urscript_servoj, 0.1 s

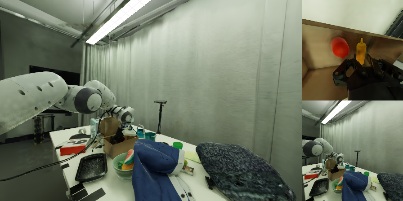R joints 23 58 6 -63 13 105 -76, 582 384 36, -39 15 -91, -92 -19 36, 47. Camera 184 -391 456, 72 69 -4, 69 -72 3
servoj([0.4078, 1.0051, 0.1031, -1.1083, 0.2338, 1.8273, -1.3343])
rq_move(120)

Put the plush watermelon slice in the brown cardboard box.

servoj([0.3979, 0.9186, 0.0982, -1.0974, 0.2372, 1.7331, -1.3096])
rq_move(121)
